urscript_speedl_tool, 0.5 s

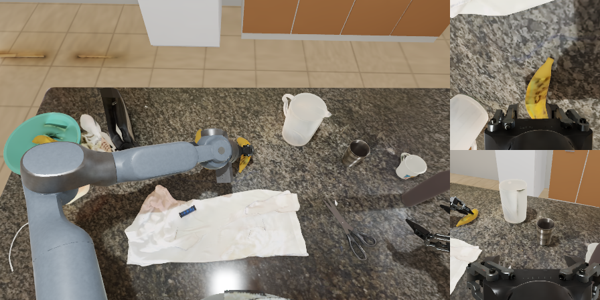R 493 651 185, -29 58 76, 94 1 35, 103. L 79 849 470, 38 80 46, -92 36 12, 45. Camera 889, 0 87 49, 100 0 0

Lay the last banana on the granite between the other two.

speedl(in_tool([0.000, 0.000, 0.000, 0.00, 0.00, 0.00]), a=5) # right
rq_move(0) # right
speedl(in_tool([-0.028, -0.021, -0.048, 0.00, 0.00, 0.00]), a=5) # left
rq_move(142) # left
